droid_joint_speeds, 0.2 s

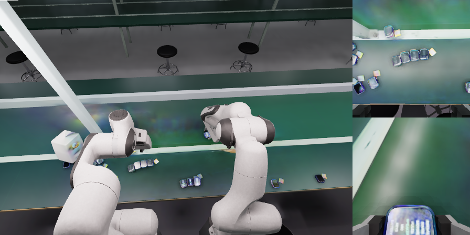R joints -6 40 1 -110 33 138 -92, 588 -230 24, -8 39 -92, 97 25 3, 50. L joints 1 -39 -1 -158 1 119 45, 329 233 314, 0 2 -100, -1 -100 -2, 78. Camera -113 35 1107, 63 -3 -78, -6 -100 -1

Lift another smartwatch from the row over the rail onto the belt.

[0.00, 0.04, 0.00, 0.01, 0.01, 0.03, -0.02, 0.43, 0.00, 0.00, 0.00, 0.00, 0.00, 0.00, 0.00, 0.00]
